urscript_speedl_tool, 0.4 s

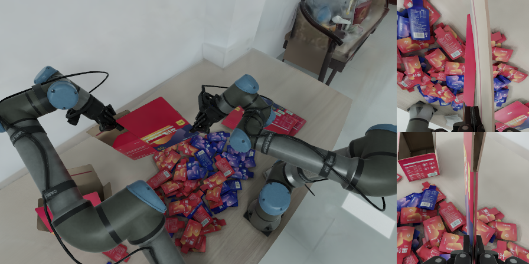R -22 751 613, -66 75 -3, -6 -2 100, 7. L -315 713 592, 51 86 5, -9 0 100, 3. Camera 1097, 0 78 62, 100 0 0

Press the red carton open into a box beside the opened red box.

speedl(in_tool([0.002, -0.001, 0.005, 0.00, 0.01, 0.00]), a=5) # right
rq_move(255) # right
speedl(in_tool([0.004, -0.001, -0.004, -0.01, 0.01, 0.00]), a=5) # left
rq_move(255) # left
